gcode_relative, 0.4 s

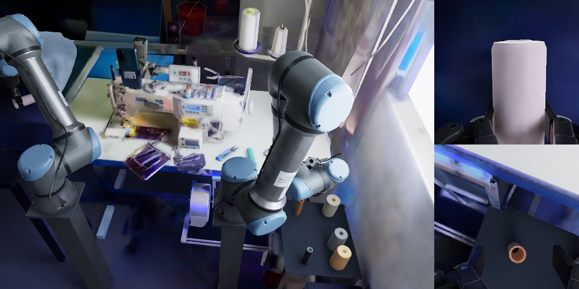R 107 -603 131, 35 13 -93, 34 -94 0, 69. L 557 720 164, -3 2 -100, -79 -62 1, 45. Camera -722 -267 1242, 70 1 -71, 4 -100 2

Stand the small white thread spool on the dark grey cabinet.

T1 G91 G1 X0.0 Y0.0 Z0.0 A0.0 B0.0 C0.0 S69.2
T2 G91 G1 X-0.3 Y-0.3 Z5.2 A0.0 B0.0 C0.0 S4.0
